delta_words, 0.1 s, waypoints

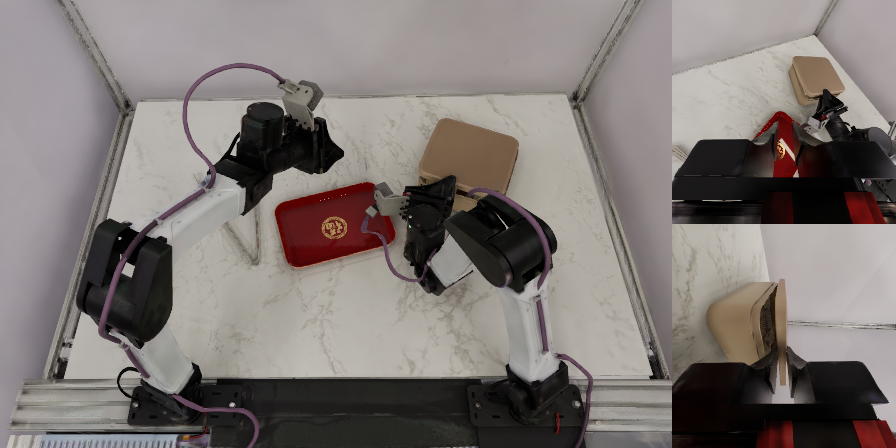R 210 871 602, 22 9 97, 3 -100 8, 13. L -26 753 600, 66 35 66, 75 -30 -59, 22. Camera 955, -2 86 50, 100 3 0

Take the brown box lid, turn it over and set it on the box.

R right 6 down 7 near 5 tipnear 1 cw 1 tipright 1 close 13 L down 1 near 1 tipaway 0 open 1
